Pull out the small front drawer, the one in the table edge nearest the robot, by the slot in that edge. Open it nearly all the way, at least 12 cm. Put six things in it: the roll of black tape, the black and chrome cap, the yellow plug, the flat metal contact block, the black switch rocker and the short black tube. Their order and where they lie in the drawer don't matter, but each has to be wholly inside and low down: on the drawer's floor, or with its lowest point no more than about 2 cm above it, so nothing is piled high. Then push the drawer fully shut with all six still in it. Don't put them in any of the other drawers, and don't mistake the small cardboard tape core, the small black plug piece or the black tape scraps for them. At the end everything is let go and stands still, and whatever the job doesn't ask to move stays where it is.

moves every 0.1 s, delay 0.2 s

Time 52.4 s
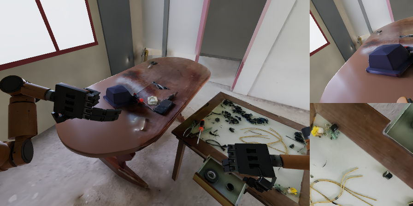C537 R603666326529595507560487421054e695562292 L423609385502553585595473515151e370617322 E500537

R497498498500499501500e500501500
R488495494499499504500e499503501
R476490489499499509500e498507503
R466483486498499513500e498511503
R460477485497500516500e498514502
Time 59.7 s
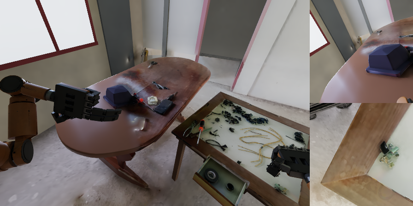C537 R647661333497600500418497443029e690597251 L423609385502553585595473515151e370617323 E500537

R437487517504475504500e503497518
R437488510503473503500e504495519
R439489502502472502500e504493519
R444492494502473499500e504493519
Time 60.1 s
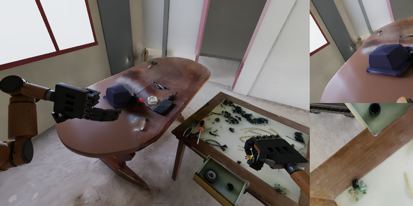C537 R620656343487599503446496416029e692596259 L423609385502553585595473515151e370617323 E500537

R451497488501474497500e503494518
R459501483500474495500e503492517
R467506479499475493500e503491517
R477510478498478492500e503491516
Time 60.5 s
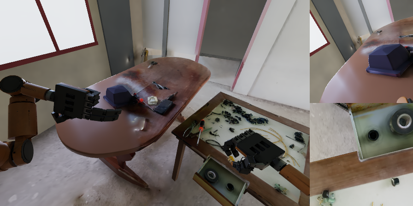C537 R593654338490599498490497401029e694593267 L423609385502553585595473515151e370617323 E500537

R485513477498479490500e502491514
R494516479498481489500e502491513
R502518481498483489500e502490512
R508517484498486488500e502491511
